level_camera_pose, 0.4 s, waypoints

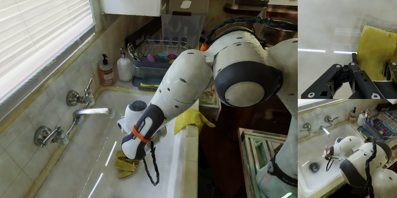R -91 809 508, -14 99 2, -13 0 -99, 39. Camera 828, 0 66 75, 100 0 0
R477702377486599502487500401039

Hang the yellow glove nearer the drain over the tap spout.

R478701377487599502488501401000
